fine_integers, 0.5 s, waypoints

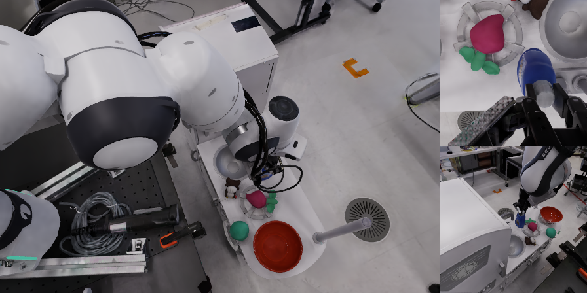R 635 30 173, 3 -1 -100, -1 100 -1, 25. Camera 379 -239 1046, 14 39 -91, 94 -34 0
63468,3029,17273,-204,31150,-128,2511

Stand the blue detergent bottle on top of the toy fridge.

59700,6699,38309,-267,31446,-56,4
